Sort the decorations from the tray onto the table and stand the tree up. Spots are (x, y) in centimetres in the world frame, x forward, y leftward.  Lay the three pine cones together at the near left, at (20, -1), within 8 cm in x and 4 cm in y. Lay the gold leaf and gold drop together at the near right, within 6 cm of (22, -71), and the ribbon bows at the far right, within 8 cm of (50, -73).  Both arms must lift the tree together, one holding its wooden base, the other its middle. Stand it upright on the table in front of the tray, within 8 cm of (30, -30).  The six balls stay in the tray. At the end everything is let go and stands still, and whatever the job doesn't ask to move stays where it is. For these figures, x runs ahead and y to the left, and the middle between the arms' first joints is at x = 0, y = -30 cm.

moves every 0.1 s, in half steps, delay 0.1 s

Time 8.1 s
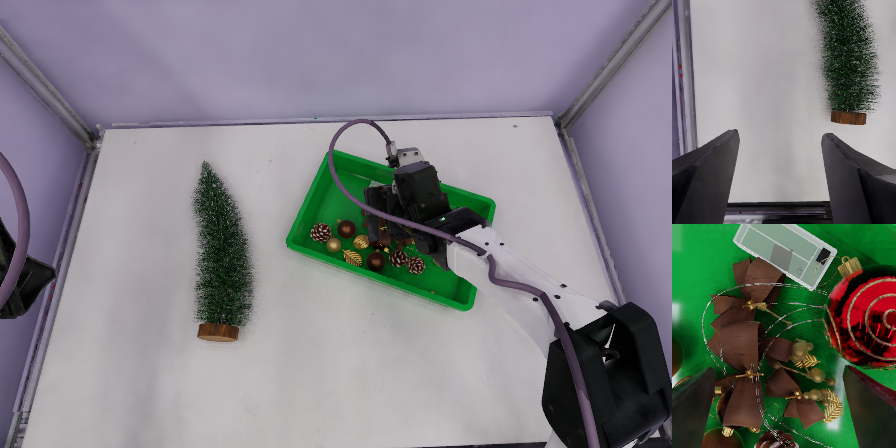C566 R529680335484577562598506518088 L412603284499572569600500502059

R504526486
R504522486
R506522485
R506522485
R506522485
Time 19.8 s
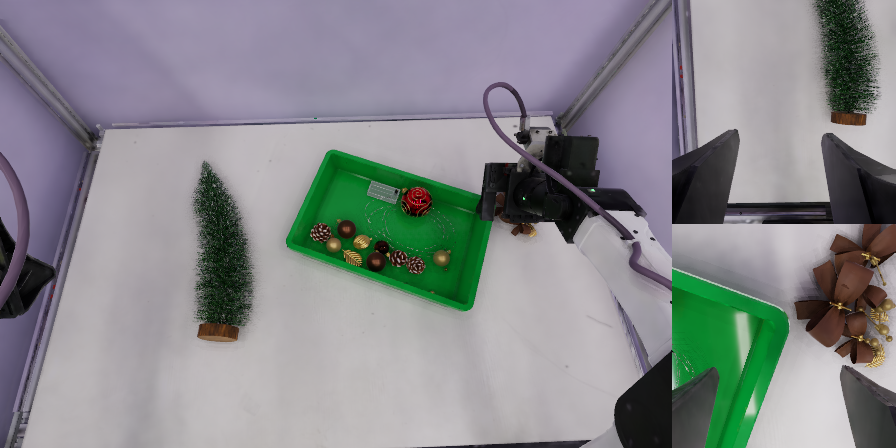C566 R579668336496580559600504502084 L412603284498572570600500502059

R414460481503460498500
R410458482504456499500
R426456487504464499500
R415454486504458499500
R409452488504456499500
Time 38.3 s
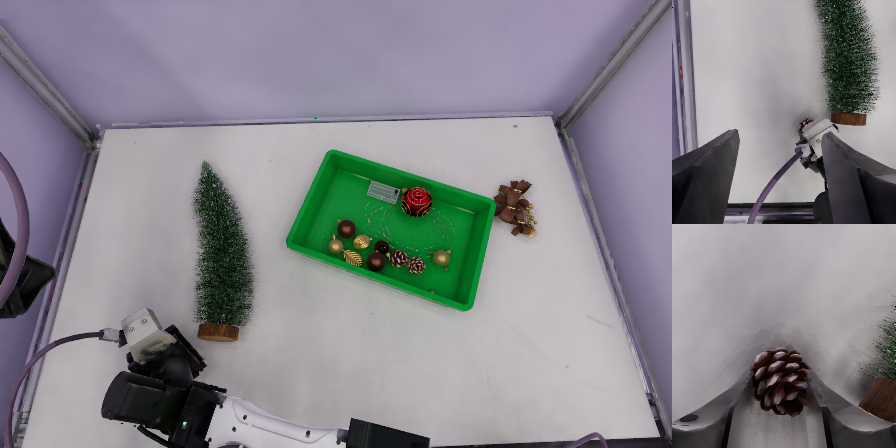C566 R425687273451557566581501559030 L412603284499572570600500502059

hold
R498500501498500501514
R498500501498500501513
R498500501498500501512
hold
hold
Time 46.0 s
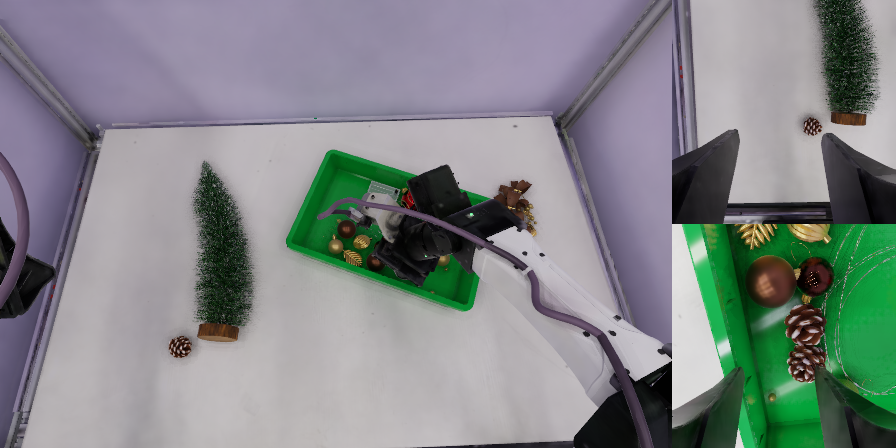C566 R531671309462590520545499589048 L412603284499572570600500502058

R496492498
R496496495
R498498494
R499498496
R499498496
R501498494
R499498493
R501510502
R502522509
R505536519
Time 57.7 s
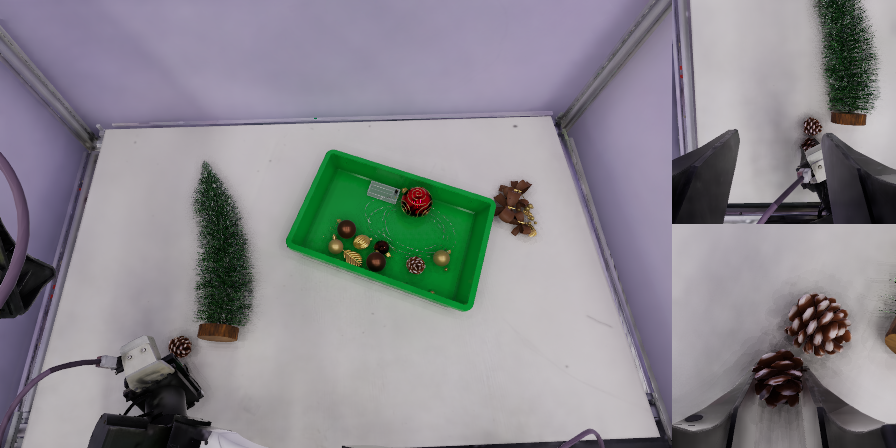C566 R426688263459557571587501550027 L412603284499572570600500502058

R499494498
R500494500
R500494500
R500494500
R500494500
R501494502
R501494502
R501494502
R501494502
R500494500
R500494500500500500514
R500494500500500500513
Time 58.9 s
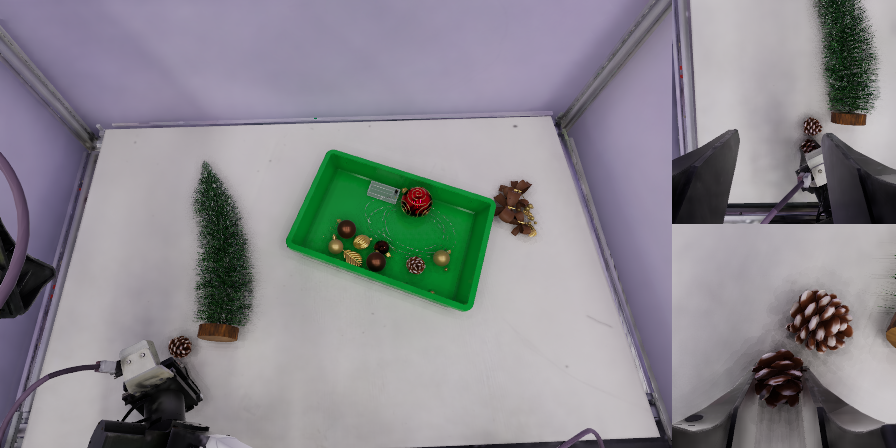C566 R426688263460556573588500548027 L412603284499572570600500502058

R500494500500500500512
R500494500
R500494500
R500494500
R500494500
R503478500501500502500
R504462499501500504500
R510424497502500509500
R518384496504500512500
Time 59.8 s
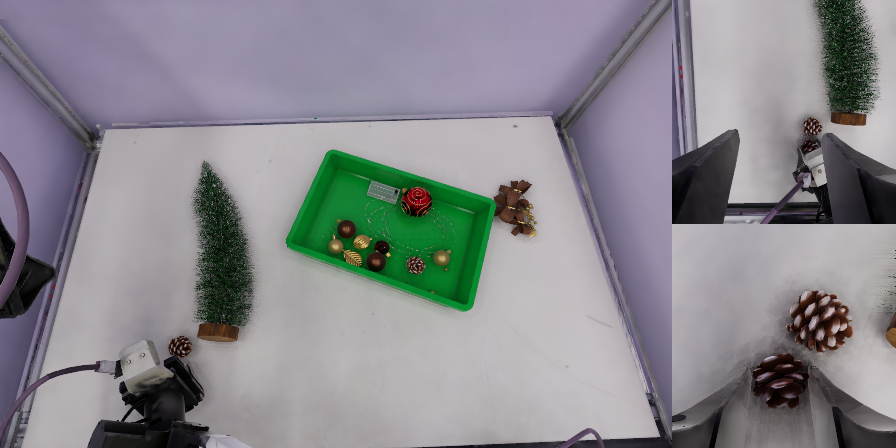C566 R426688263460556573588500548039 L412603284499572570600500502058

R537352504504498515500
R526356507504498518500
R538348519505498519500
R547382534500494513500
R571424546494488499500
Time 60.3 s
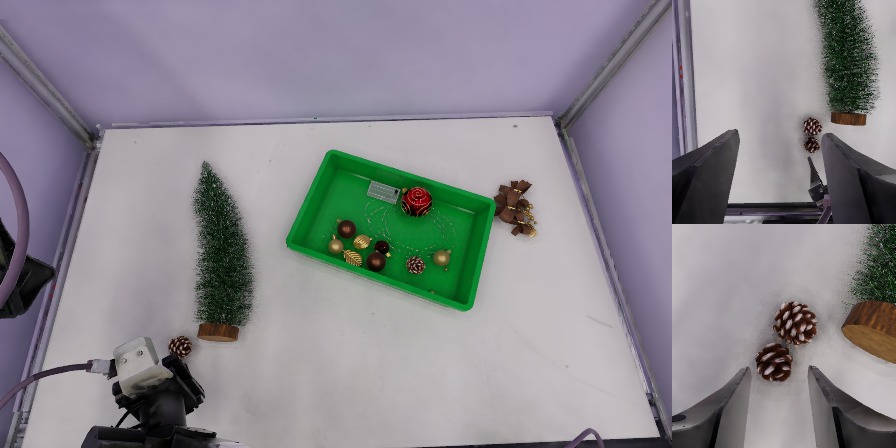C566 R432672262457553573587503549039 L412603284499572570600500502058

R576440555491484495500
R578450563489482496500
R577454562489480496500
R575458553489476496500
R546458533491478502500
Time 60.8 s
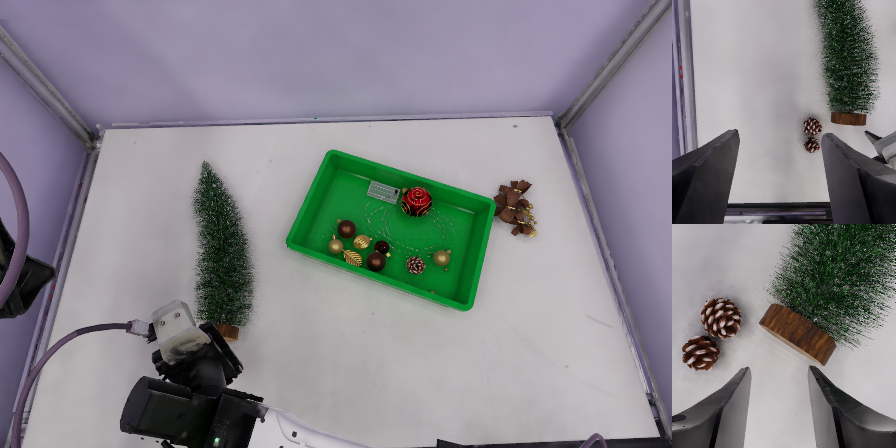C566 R448668272459562567585499553039 L412603284499572570600500502058

R545460531491478502500
R550462532490476500500
R568466541489476496500
R556462535492480499500
R560462537493480498500
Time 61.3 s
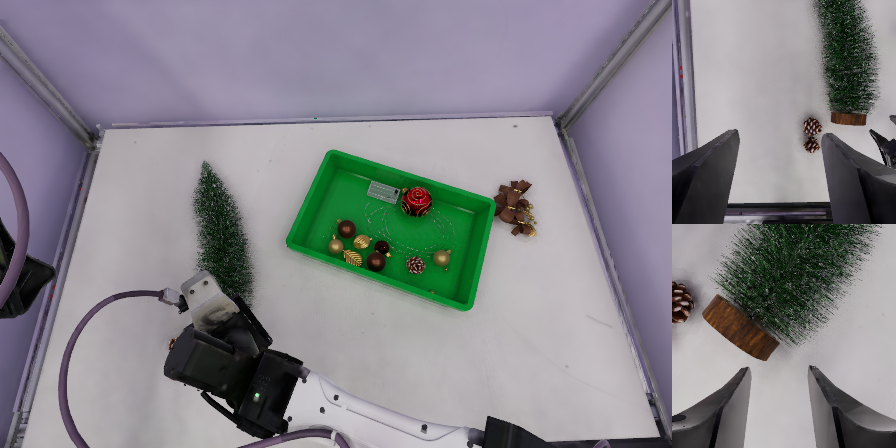C566 R458667279457569559580499560039 L412603284499572570600500502058

R565468531492478496500
R577476533488474491500
R561474523491478495500
R566472532491480495500
R569474527491476495500
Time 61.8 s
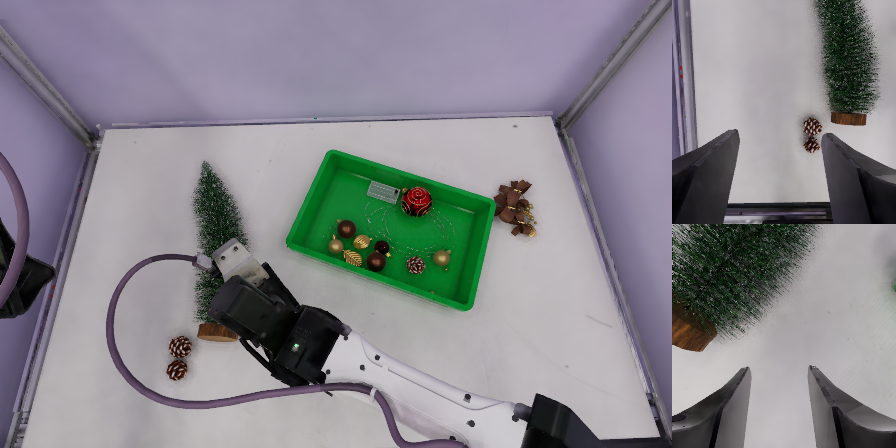C566 R470666288457574551575498566039 L412603284499572570600500502058

R580476531488474491500
R564476521492478496500
R568474525491478495500
R567474524491476495500
R576472529489474493500
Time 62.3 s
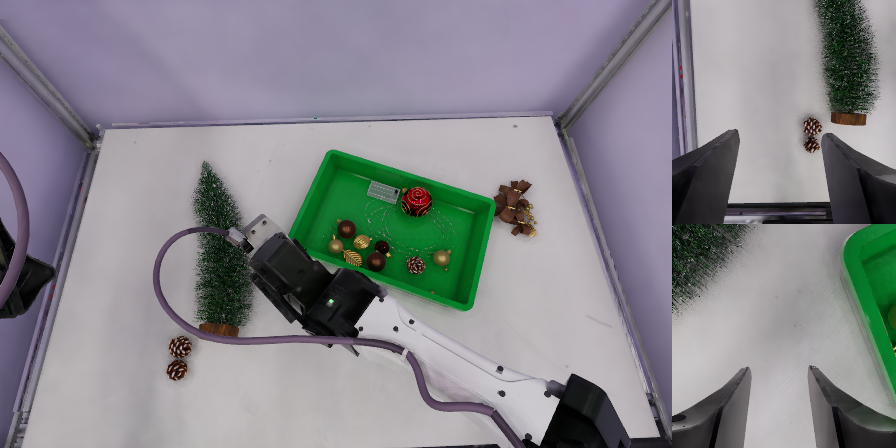C566 R482666295460581543570497571039 L412603284499572570600500502058

R557466524493478498500
R558458531494478499500
R556456532494476499500
R565460538492474499500
R551468529493478501500
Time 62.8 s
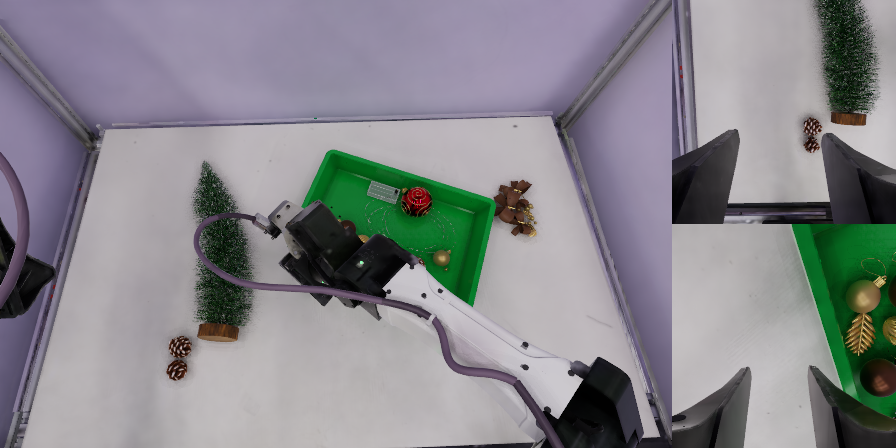C566 R495665302463586534563497577039 L412603284499572570600500502058

R556486532490478497516
R555502531487474493516
R556508535485474491512
R552518538488478494517
R546520533492484499517
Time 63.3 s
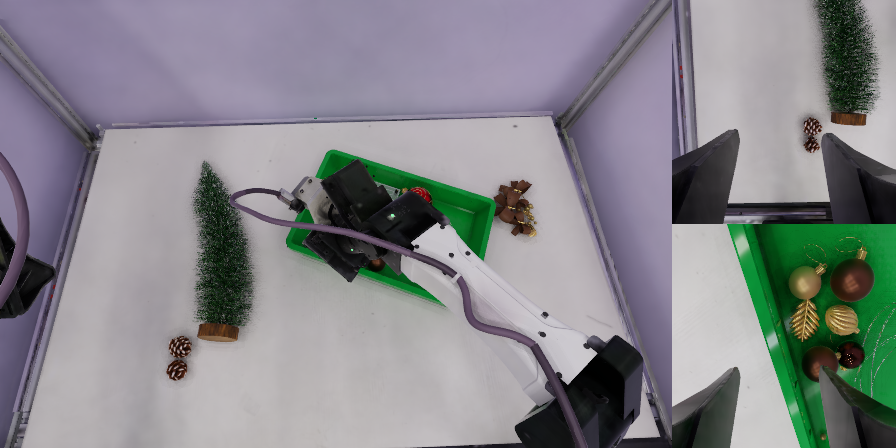C566 R506664311465590528557497582057 L412603284499572570600500502058

R533516525492486503512
R517508522495488507500
R510502523499490508500
R507498515499492508500
R503498513499492508500
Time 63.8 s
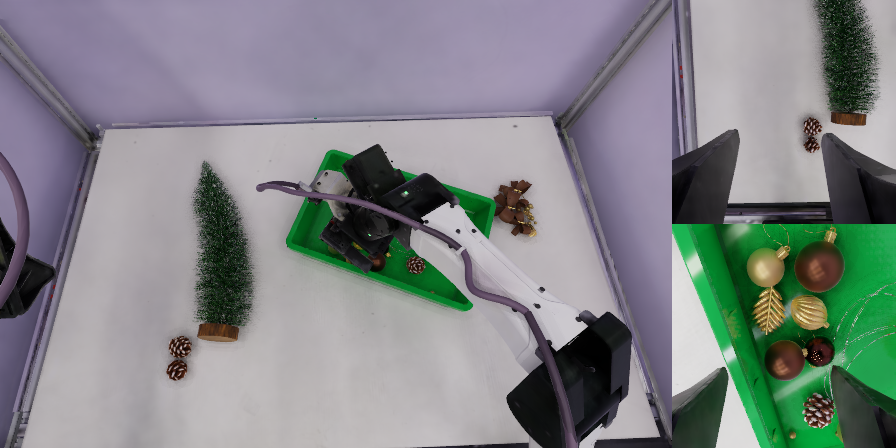C566 R513668316468592524554498584071 L412603284499572570600500502058

R501500514499492508500
R501502517499494508500
R504502518499494508500
R505500519500496510500
R501498517500496510500
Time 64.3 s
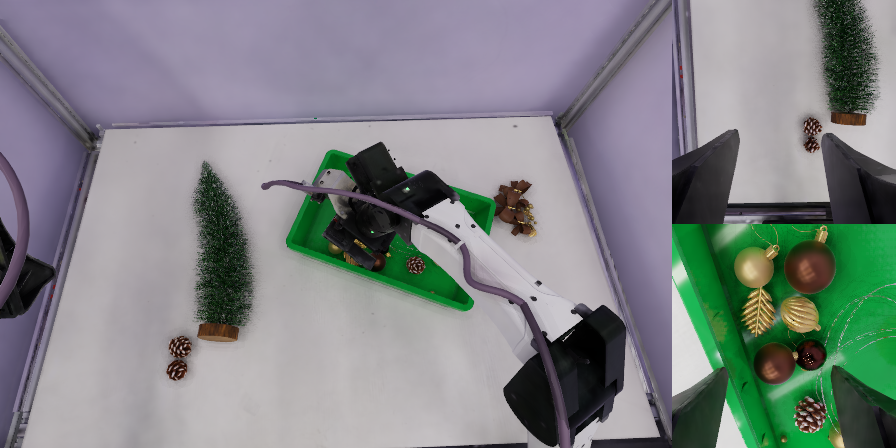C566 R514670318468592523553498585071 L412603284499572570600500502058

R498494514500494510500
R494492512501494512500
R493490511501494512500
R493488508501496512500
R495490509500496510500
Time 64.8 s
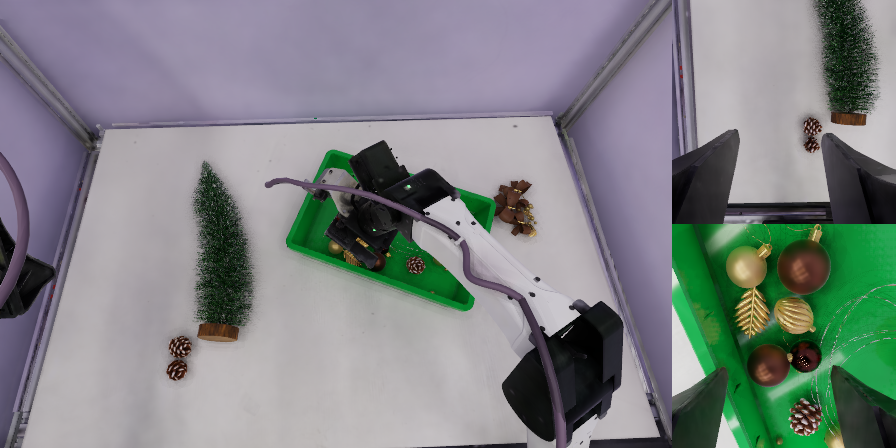C566 R515671319468592522553498585071 L412603284499572570600500502058

R495490509500496510500
R495488509501496512500
R495490507500496510500
R497490505500496510500
R497490505500496510500
R497490505500496510500
R497490505500496510500
R497490505500496510500
R498490507500496510500
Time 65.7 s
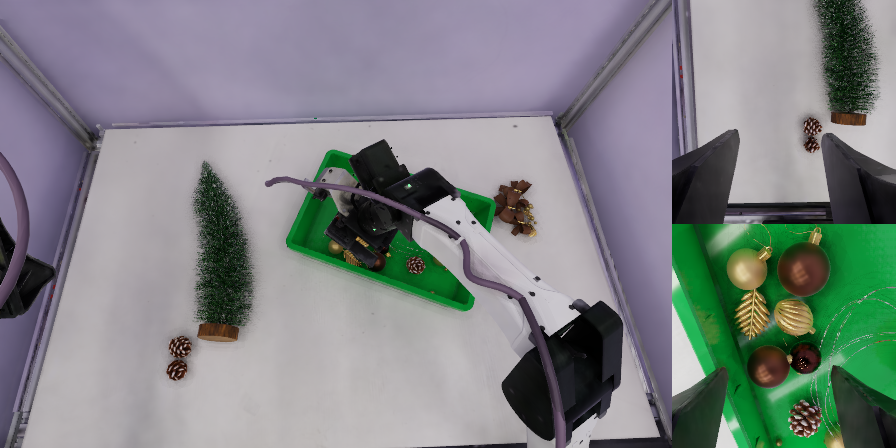C566 R515671320467592522553499585071 L412603284499572570600500502058

R497492505501496507500
R495492504502498506500
R492492503
R494492502
R494492502
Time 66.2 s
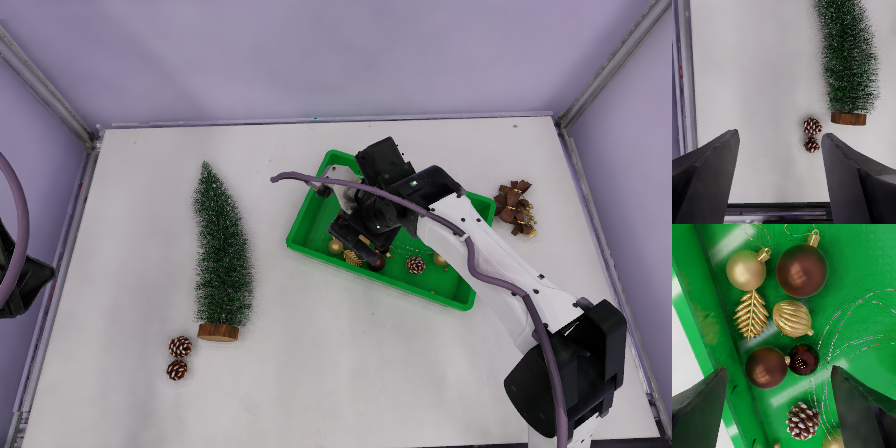C566 R515671320464591521552501585071 L412603284499572570600500502058

R496492501
R496494501
R496494501
R496494501
R496494501
R496494501
R496504508
R496516514
R496532524
R493548531
R496542524
R495540522
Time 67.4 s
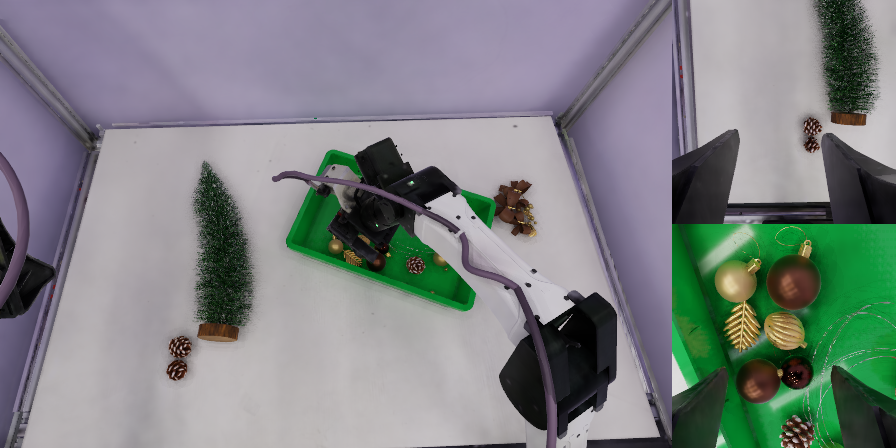C566 R514674322464591522552501585071 L412603284499572570600500502058

R492528519
R491520517
R493526513
R496532508
R498534504
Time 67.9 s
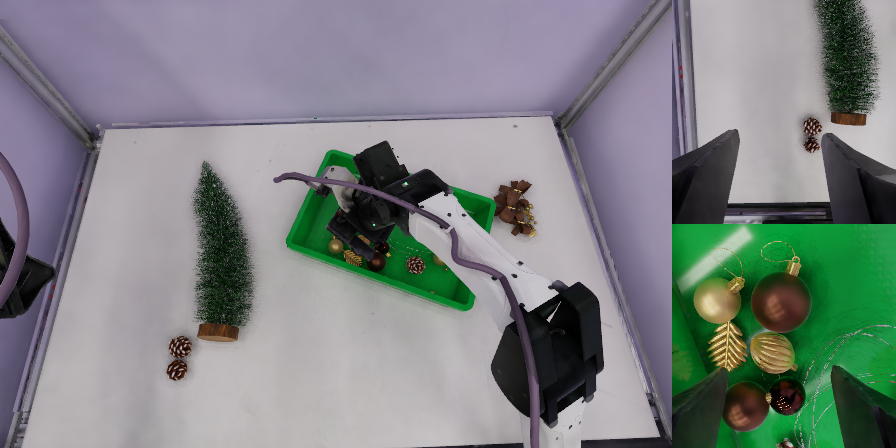C566 R514679326463590522552500585071 L412603284499572570600500502058

R498532501
R500534497
R499538496
R501540494
R502538493
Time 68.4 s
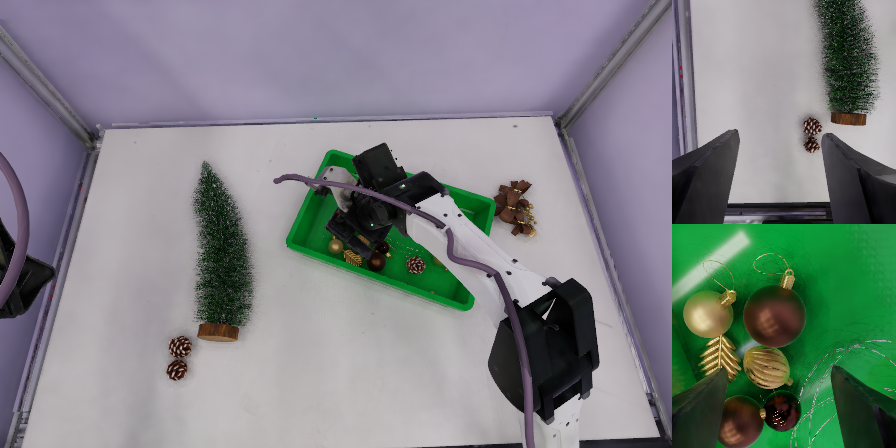C566 R513682327462590524552499585071 L412603284499572570600500502058

R502532493
R502526493
R502522493
R504520492
R504520492
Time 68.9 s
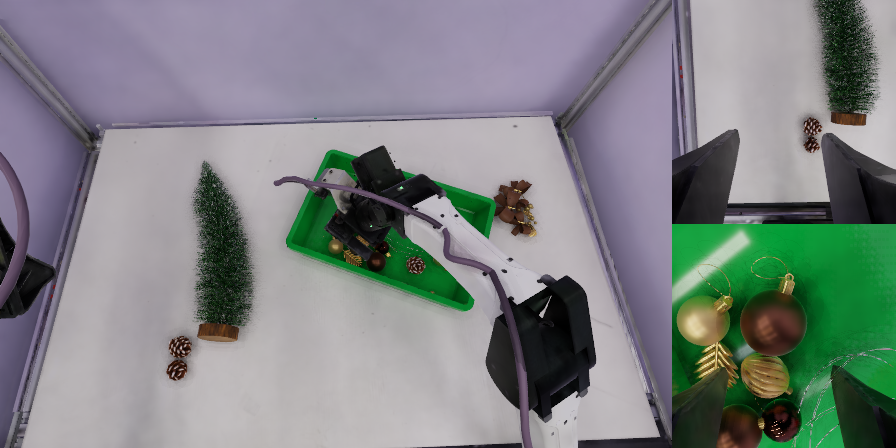C566 R513684327462590524552499585071 L412603284499572570600500502058

R503520490
R503520490
R504520492
R503520490
R503520490
R503520490
R504520492
R503520490
R504520492
R504516492
R502516493
R502516493
R502516493
R502514493
R502514493
R502514493
R503510495
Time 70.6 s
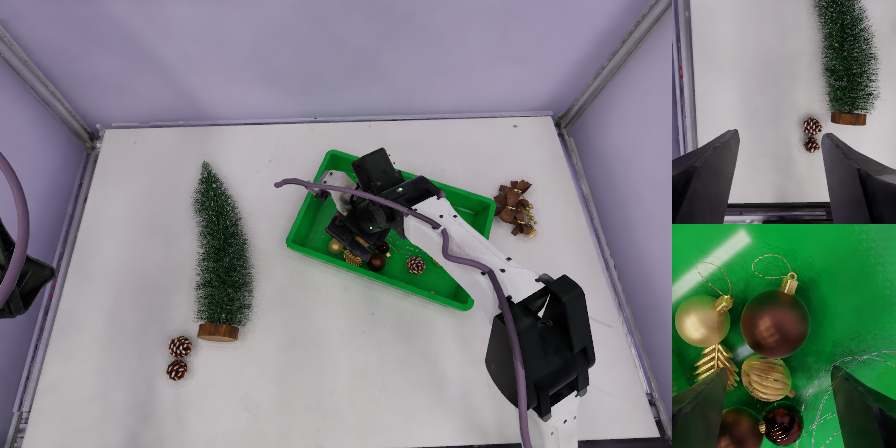C566 R513685327463590523552500586071 L412603284499572570600500502058

R503510495
R503510495
R503510495
R503514495
R503516495
R503514495498500497460
R503514495499500496460
R505514496501500494460
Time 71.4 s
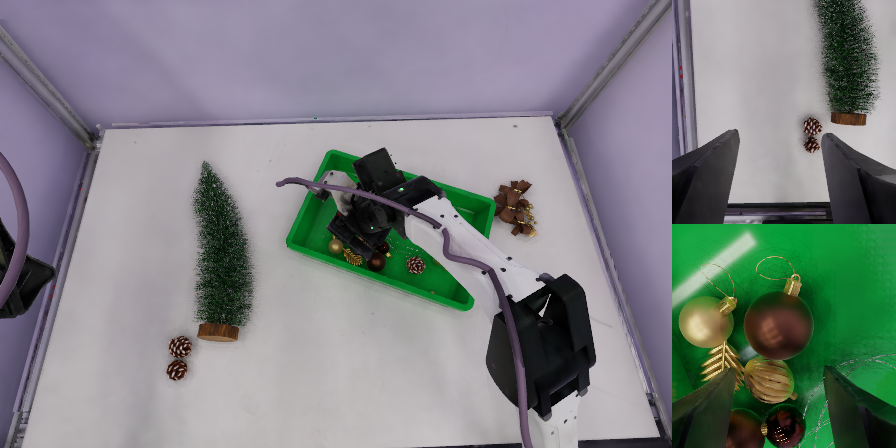C566 R512685327460589522551502586047 L412603284499572570600500502058

R508514497499500493467
R508514497499500493471
R509514498501502492471
R509514498501502492471
R509514498501502492490
R510514497501502492490
R510514497501502492490
R508514497499500493490
R508498497501500494490 L515506503
R509482498502500493490 L529514508500502500500
R507456499503500495490 L552528515500504500500
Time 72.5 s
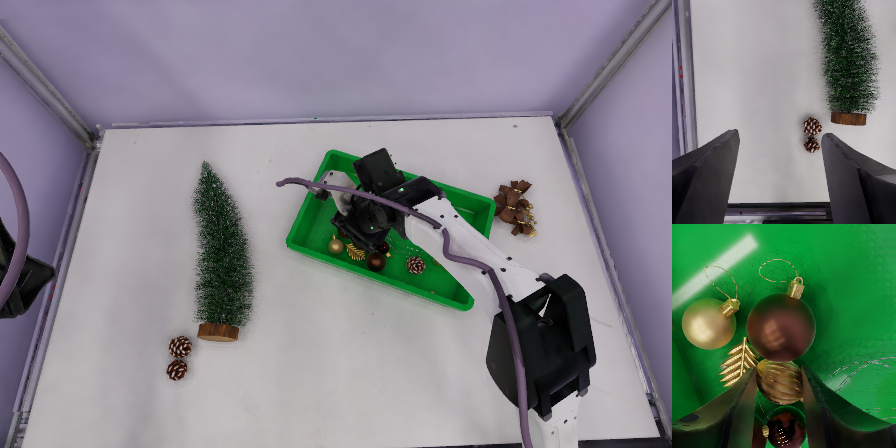C566 R512685326460589522551502586030 L413603284499572569600500501058

R507430499506500495490 L569532520500506500500
R506410501509502498490 L571530523503504500500
R502388503511500501490 L569526527506502501500
R499370506514500504490 L568528528507498502500
R499354506518500506490 L569528530507498502500
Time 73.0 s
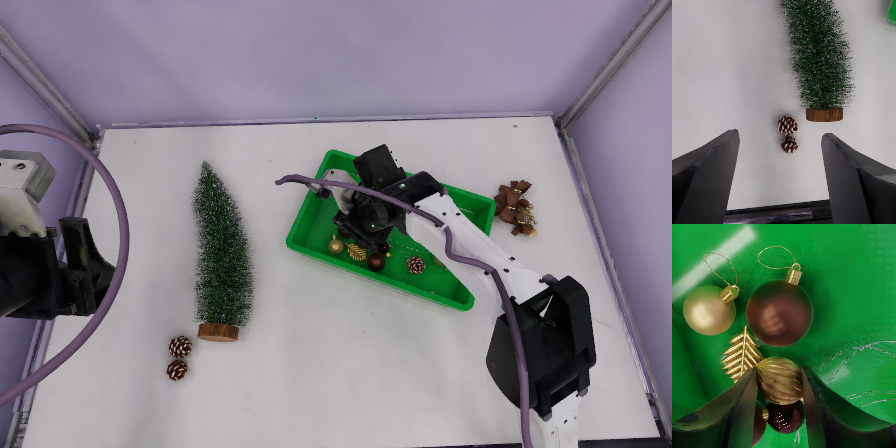C566 R513682326462590521551502586030 L428612287506575566600500492058

R498368504518500506490 L547516524508496501500
R518376491515506506490 L544516524507496499500
R534386481511512504490 L549520527507496499500
R547388473510516503490 L568530528506500501500
R544406478507516502490 L555526525
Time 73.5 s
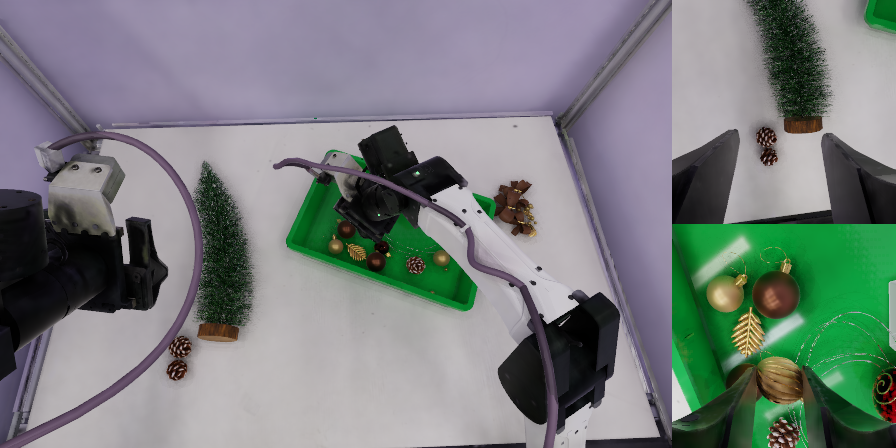C566 R514668326461588526552499585030 L440617290508575566599500488058

R558430470504522502490 L552530530503498500500
R567452465500528500490 L554532534503496500500
R581464454497534500490 L570540534503500500500
R559454474504530502490 L558534525
R558450480508532504490 L555534528503498500500
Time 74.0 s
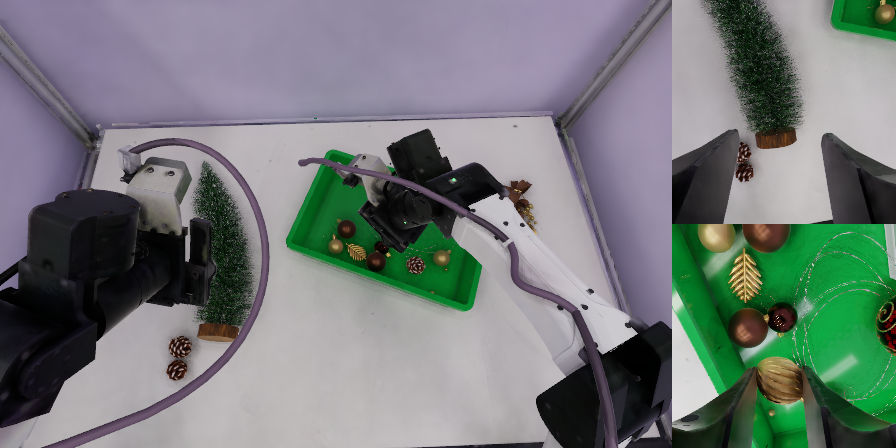C566 R526664319466590526562500579030 L453623293512575565598500482058

R558450480509532505490 L558532531503498500500
R569460468507536502490 L573538534503500500500
R556458481508530504490 L557534527
R555456482510532503490 L557534527503500500500
R556460481508532504490 L558532525503500500500
